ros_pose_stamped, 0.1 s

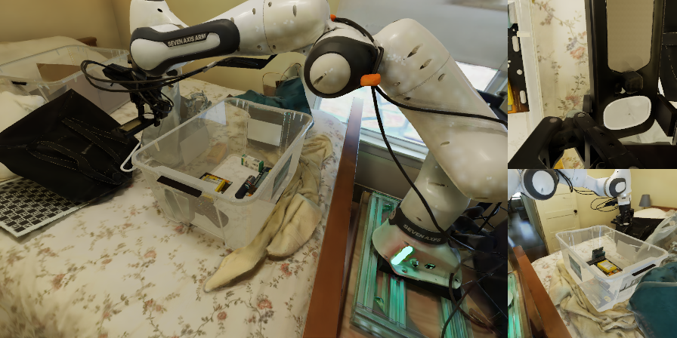R 840 46 277, 22 1 -97, 97 -1 22, 61. Camera 233 568 670, 31 -73 -62, -90 -44 7
pose: {position: {x: 0.8396, y: 0.0456, z: 0.2774}, orientation: {x: 0.705, y: 0.700, z: 0.083, w: 0.076}}
gripper: {position: 0.0609}

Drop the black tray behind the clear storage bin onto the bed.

pose: {position: {x: 0.8597, y: 0.0537, z: 0.2377}, orientation: {x: 0.701, y: 0.702, z: 0.092, w: 0.090}}
gripper: {position: 0.0214}
